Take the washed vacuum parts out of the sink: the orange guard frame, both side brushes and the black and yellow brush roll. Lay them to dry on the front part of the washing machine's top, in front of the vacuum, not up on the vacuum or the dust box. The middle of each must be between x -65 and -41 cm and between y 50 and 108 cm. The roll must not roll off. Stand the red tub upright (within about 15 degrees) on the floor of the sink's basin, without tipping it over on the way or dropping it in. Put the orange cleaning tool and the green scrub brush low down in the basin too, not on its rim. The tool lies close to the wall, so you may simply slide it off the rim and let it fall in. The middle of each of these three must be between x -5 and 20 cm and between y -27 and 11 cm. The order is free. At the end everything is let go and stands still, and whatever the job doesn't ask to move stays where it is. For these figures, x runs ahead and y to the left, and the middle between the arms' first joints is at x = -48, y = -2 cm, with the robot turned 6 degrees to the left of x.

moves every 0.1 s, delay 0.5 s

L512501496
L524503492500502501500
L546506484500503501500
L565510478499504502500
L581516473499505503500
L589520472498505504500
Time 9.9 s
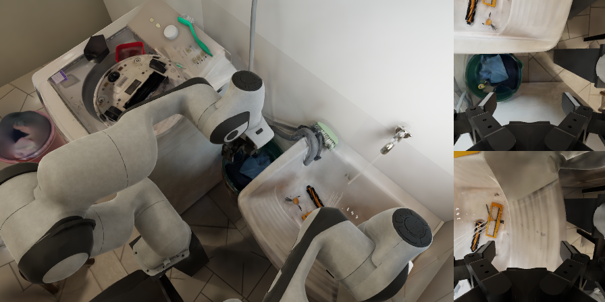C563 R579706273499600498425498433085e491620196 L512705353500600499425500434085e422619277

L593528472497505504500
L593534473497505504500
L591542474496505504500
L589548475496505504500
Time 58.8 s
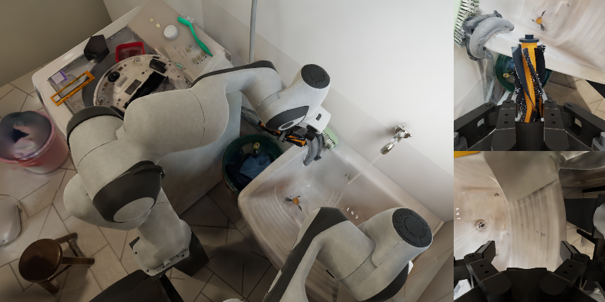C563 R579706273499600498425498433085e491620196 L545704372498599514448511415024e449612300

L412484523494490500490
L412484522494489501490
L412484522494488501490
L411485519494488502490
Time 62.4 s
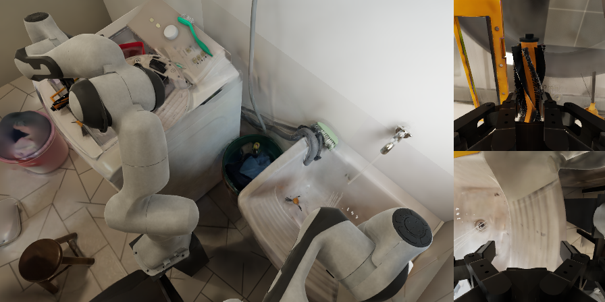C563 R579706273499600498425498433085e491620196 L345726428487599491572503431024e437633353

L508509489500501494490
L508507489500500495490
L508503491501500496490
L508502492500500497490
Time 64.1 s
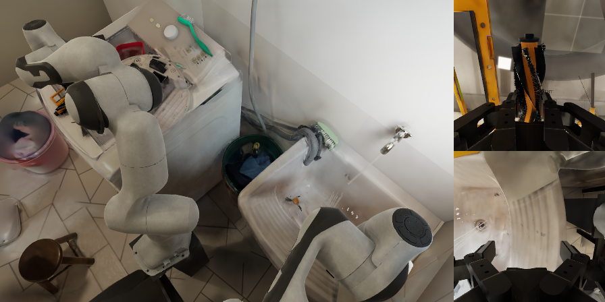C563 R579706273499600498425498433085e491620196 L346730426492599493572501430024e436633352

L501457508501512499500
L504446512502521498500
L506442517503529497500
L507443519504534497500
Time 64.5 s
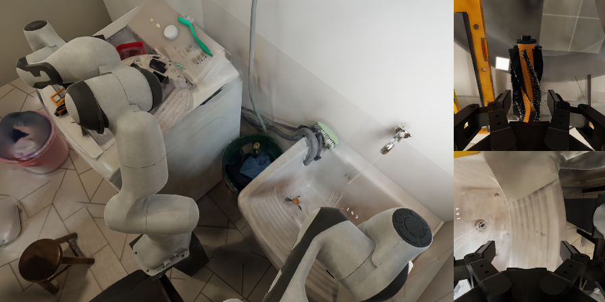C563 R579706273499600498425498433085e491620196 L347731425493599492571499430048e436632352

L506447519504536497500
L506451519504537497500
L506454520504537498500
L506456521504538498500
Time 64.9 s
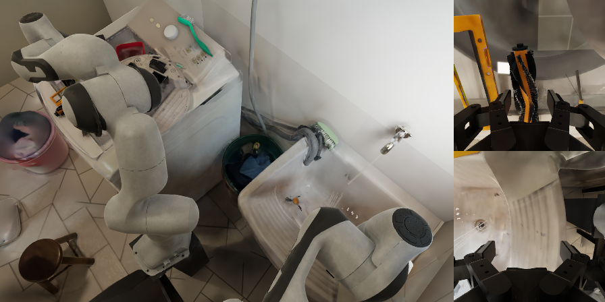C563 R579706273499600498425498433085e491620196 L350722427495600494562498421048e436630349

L508459522505538499500
L509461524505538499500
L510464526506537500500
L512467528507537499500
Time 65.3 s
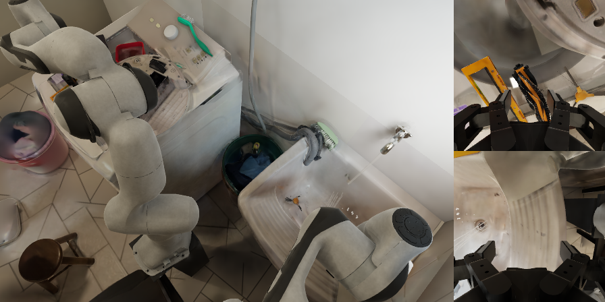C563 R579706273499600498425498433085e491620196 L355708432499600500530500404048e435626344

L514472530508537499500
L516476532508537500500
L518483535508537500500
L520488537508537501500
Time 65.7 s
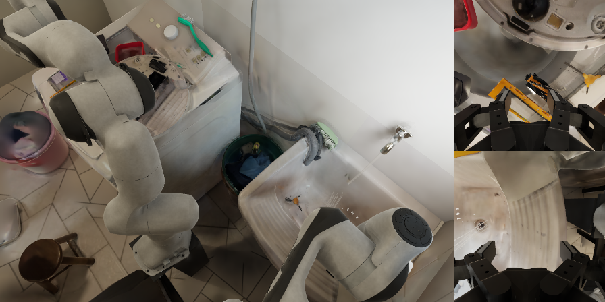C563 R579706273499600498425498433085e491620196 L360697438502600505491505401048e434625342

L520495539509537501500
L519502540509537502500
L516509541510536503500
L513514542511535504500
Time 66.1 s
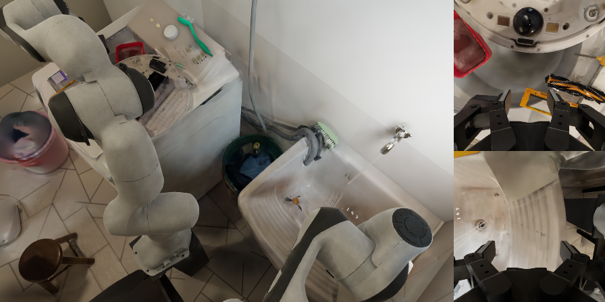C563 R579706273499600498425498433085e491620196 L367690446506599510454512412048e433626342

L508518539511531504500
L504519535510528504500
L498517529509521504500
L495514524508516503500
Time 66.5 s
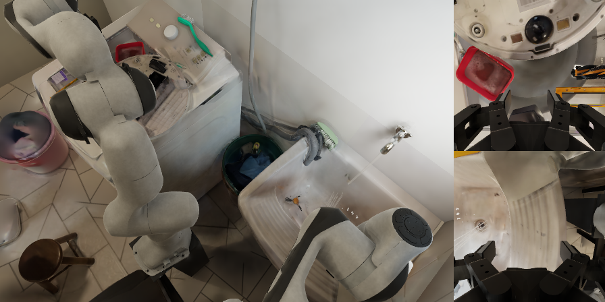C563 R579706273499600498425498433085e491620196 L377688454511598515424518437048e434626343

L491508518506509502500
L490504514504504501500
L489502512504501501500
L488501512503500501500
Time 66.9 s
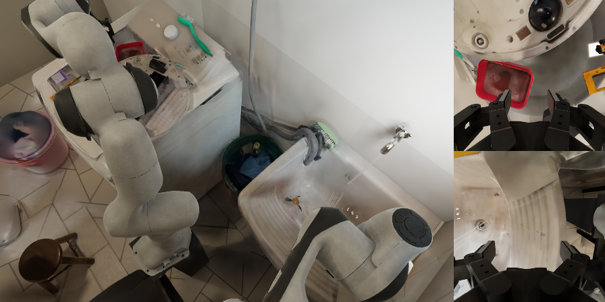C563 R579706273499600498425498433085e491620196 L384693463515597519408520467048e434628346

L489501511503500501500
L489501511503500501500
L490501511
L492501509
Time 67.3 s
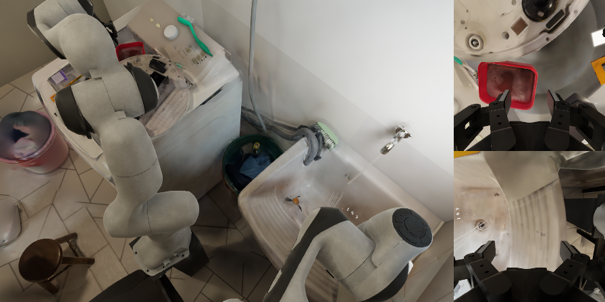C563 R579706273499600498425498433085e491620196 L385696465516597520405520477048e433629347

L495501506
L498500503
hold
hold
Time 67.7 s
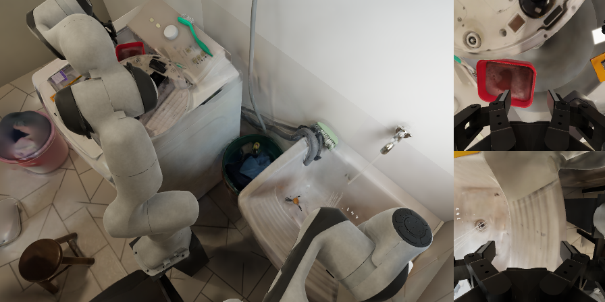C563 R579706273499600498425498433085e491620196 L384696466516596522405520478048e433629347

L500499498
L501499498
L501500498
L501500498
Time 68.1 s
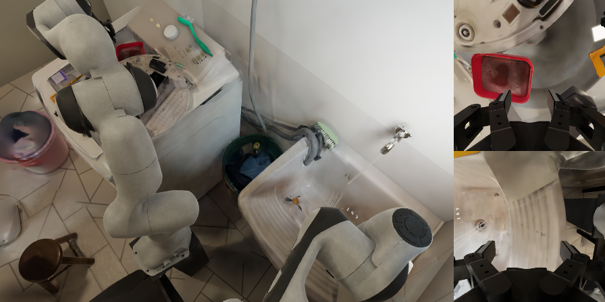C563 R579706273499600498425498433085e491620196 L382696468515596523404520478048e432631349

L501500498
L501500498
L501500498
L501500498
L501500498
L502500498
L502500498
L502500498
L502500498
L501500498
L501500498
L503511500500500500488
L504522502500500500488
L506537506500500500492
L506547511
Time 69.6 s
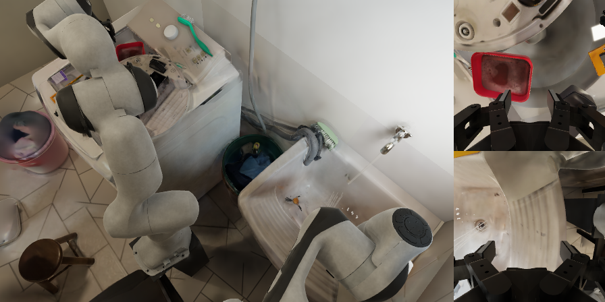C563 R579706273499600498425498433085e491620196 L382696468515596523404520478048e432631349

L505547513
L504542514
L503532513e491508506
L502523512e489506504
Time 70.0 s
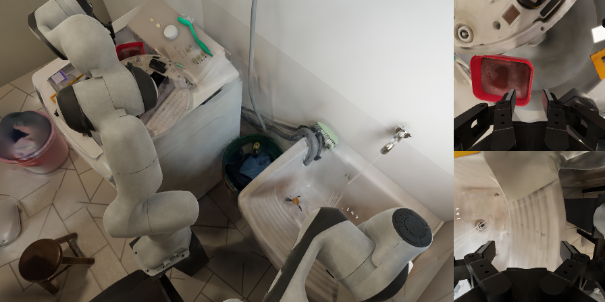C563 R579706273499600498425498433085e491620196 L383699468515596522405520478036e433631349

L499513510
L495507506
L493503505
L494502505
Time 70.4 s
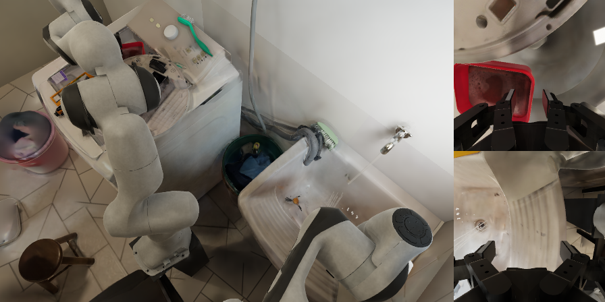C563 R579706273499600498425498433085e491620196 L385712469516597521405520477036e433633352

L494502505
L495502505
L496502504
L497502503
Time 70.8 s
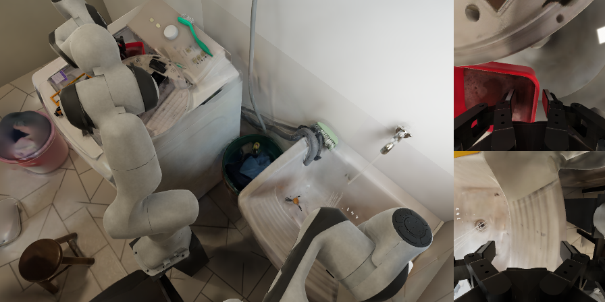C563 R579706273499600498425498433085e491620196 L387716471517596522405522479036e432634352

L498501502
L499501501
hold
hold
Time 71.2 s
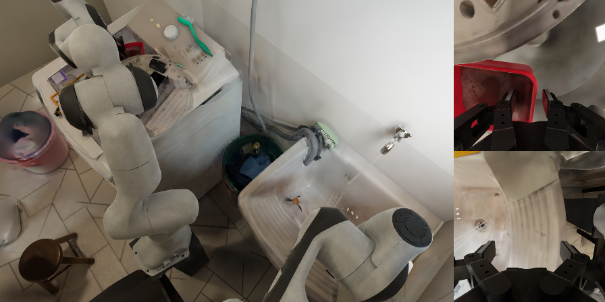C563 R579706273499600498425498433085e491620196 L386716471516596523404520479036e431634352

hold
L500500501500500500464
L500500501500500500464
L500500501500500500468
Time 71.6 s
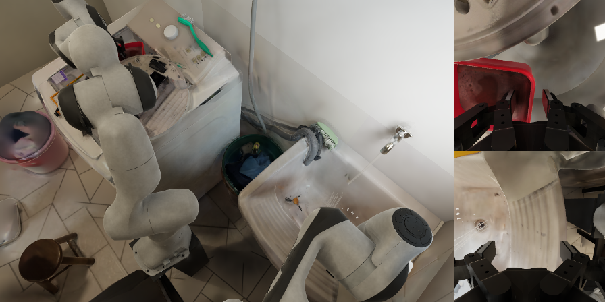C563 R579706273499600498425498433085e491620196 L385716472515596523404520478036e431634352

L500500501500500500478
L500500501500500500488
hold
hold
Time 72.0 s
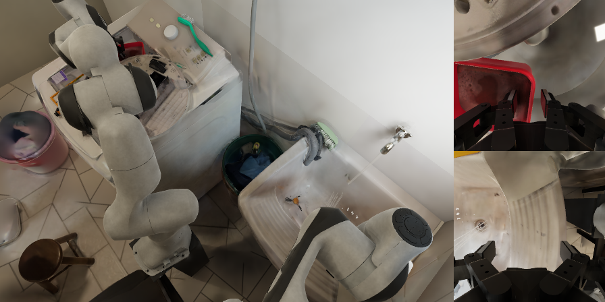C563 R579706273499600498425498433085e491620196 L385716472515596523404520478027e431634352

hold
L499488502
L498475504
L498452504
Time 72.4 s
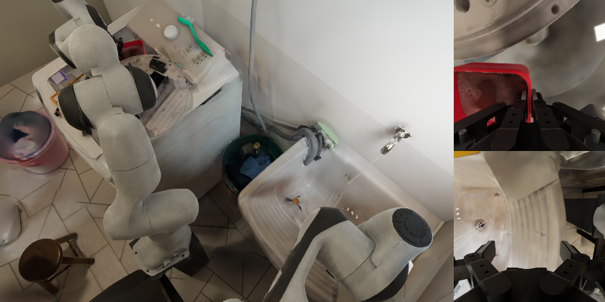C563 R579706273499600498425498433085e491620196 L385716472515596523404520478004e431634352

L498431502
L508415495
L518407488499499500496
L540417477499498500496
L558429469498497499496
L576453462497496499496
